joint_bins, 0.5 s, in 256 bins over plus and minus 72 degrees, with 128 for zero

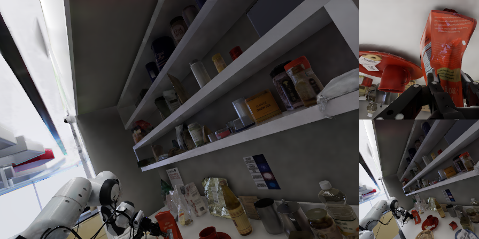R joints 37 58 28 -80 -74 100 129, 515 467 98, 55 -51 -66, 60 79 -10, 28. Camera 189 -666 543, 55 82 13, 79 -46 -41

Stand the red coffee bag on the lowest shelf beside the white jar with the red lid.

115 98 135 103 134 129 120 1
